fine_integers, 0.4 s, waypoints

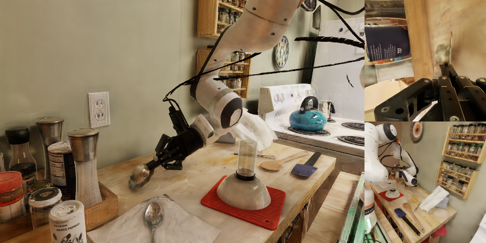R 523 371 58, 28 87 -41, -15 -38 -91, 6. Camera 51 752 336, 66 -71 -23, -73 -69 3
52337,37143,5758,-19672,3289,-1833,577

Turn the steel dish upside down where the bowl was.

52246,37601,5509,-19723,3104,-2148,9
